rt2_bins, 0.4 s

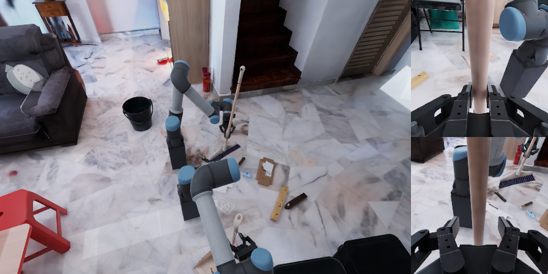R 140 -702 561, -10 88 -46, 99 14 7, 57. L 381 28 486, -29 -84 -47, -96 27 10, 18. Camera -94 -995 1653, 19 66 -73, 96 -28 0

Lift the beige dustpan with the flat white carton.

0 128 128 128 128 128 128 152 128 128 128 128 128 128 255
